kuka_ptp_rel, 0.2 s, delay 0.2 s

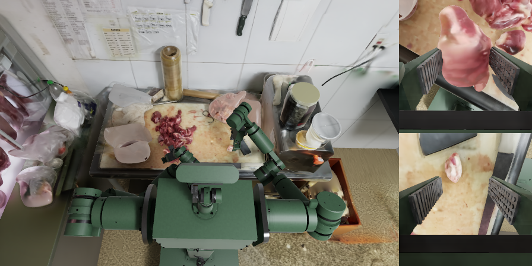R joints 154 -108 52 66 32 -123 -44, 456 -174 136, 1 1 -100, -99 -11 -1, 62. L joints -95 -120 153 -101 41 126 -70, 390 167 98, 36 20 -91, 48 -88 0, 58. Camera -181 28 1309, 52 -1 -86, 1 -100 2

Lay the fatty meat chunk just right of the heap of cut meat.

R: GRIP(63.7)
L: PTP_REL {A1 -3.93, A2 0.60, A3 -2.31, A4 2.55, A5 -6.47, A6 -4.97, A7 7.83}
L: GRIP(52.2)
